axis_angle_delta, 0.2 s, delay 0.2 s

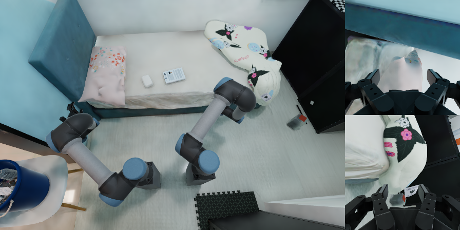R 588 -684 104, 40 -85 -34, -21 -45 87, 56. L 593 757 97, 96 6 -26, 24 27 93, 85. Camera -149 -3 1231, 46 -3 -89, -8 -100 -1

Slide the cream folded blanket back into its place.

right position: 2.7 -3.9 4.5; rotation: 0.72 -0.70 -0.04 19.1; gripper: 3.7
left position: 0.0 0.0 0.0; rotation: -0.24 0.36 0.90 0.1; gripper: 8.5
